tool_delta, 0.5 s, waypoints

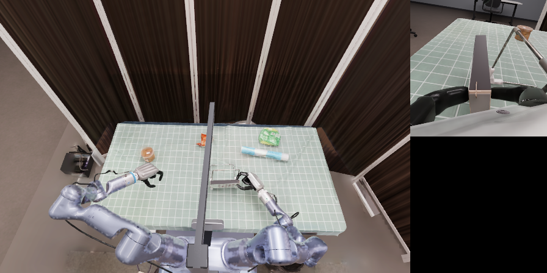R 156 1170 495, -96 28 -1, -5 -13 99, 20, tips 5 102 106, -6 122 135, -12 84 79, -28 86 69, -45 90 61. L -268 1112 472, 40 87 -31, 60 1 80, 33, tips -6 95 117, 11 125 142, 15 85 84, 32 86 77, 52 89 73. Camera 1269, -1 82 57, 100 2 0

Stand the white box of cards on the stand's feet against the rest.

R498514493480500506510t500500501i500501500 L500500500500500500505t500500499i500499500
